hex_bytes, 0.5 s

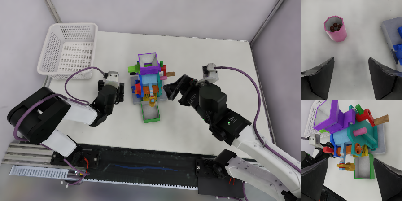R 102 600 363, -41 31 86, 78 60 16, 85. L -171 787 470, 3 38 92, 99 8 -7, 63. Camera 829, 1 89 46, 100 -1 0

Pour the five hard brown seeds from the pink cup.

8008008007FE8027F50007AE7BA8EB8B486079D400
